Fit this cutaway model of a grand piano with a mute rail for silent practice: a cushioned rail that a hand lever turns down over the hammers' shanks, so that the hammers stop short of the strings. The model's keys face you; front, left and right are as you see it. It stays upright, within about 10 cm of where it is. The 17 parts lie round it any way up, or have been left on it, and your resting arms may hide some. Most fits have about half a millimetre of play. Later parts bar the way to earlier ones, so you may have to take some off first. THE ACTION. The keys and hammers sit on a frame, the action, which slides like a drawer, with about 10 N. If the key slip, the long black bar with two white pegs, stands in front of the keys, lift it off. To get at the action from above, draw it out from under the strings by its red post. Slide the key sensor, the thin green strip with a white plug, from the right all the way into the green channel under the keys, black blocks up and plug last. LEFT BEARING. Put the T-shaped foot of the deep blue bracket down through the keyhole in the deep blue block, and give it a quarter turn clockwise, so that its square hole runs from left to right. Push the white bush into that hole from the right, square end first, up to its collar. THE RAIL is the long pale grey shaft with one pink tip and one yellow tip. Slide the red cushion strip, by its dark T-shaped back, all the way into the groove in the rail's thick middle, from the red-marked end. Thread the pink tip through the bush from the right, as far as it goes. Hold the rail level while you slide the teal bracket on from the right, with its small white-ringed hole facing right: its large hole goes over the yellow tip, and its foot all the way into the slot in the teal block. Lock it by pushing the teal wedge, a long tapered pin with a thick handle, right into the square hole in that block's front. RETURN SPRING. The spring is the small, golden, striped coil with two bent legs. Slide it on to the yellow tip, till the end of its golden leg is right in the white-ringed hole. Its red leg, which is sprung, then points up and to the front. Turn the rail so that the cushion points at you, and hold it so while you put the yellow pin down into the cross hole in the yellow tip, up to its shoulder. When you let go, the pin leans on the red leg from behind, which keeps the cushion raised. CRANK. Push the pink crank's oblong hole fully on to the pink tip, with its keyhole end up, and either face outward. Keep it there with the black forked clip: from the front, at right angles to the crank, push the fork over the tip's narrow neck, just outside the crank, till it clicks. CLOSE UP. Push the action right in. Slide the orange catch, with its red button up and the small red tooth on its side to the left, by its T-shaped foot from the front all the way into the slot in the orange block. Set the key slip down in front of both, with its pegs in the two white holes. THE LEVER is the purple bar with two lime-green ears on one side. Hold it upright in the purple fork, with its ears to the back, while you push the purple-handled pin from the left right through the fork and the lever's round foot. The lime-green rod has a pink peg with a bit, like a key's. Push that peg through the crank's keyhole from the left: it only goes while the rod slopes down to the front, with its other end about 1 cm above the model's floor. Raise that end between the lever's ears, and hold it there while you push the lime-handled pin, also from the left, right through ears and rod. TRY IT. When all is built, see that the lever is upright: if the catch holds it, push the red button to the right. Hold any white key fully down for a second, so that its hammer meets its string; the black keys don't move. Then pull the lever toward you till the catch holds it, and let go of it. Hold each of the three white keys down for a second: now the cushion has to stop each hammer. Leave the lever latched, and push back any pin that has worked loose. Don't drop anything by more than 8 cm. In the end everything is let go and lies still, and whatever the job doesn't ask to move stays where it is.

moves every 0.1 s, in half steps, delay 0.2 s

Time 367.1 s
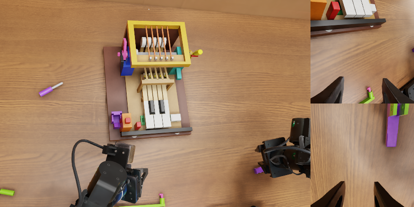C569 R631694267506599512520511403036 L533684259560568543579443479045

R541552472488496481500
R523548476489496491500
R510532479490498497500
R504520480492498499500
